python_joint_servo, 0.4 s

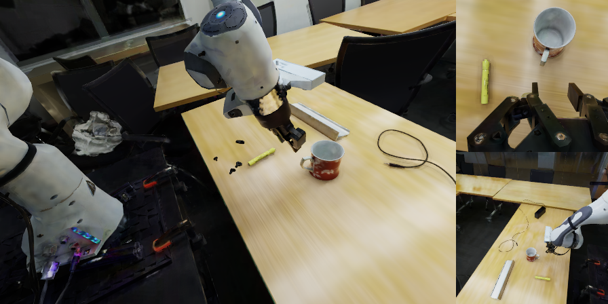R joints -10 18 10 -140 68 180 102, 532 -74 187, 40 5 -91, 12 -99 0, 45. Camera 272 -415 558, 20 72 -67, 90 -40 -17
arm.servo_j([-0.180, 0.309, 0.170, -2.447, 1.187, 3.135, 1.779])
arm.gripper.move(0.045)

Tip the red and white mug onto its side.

arm.servo_j([-0.202, 0.478, 0.281, -2.303, 1.356, 3.337, 1.855])
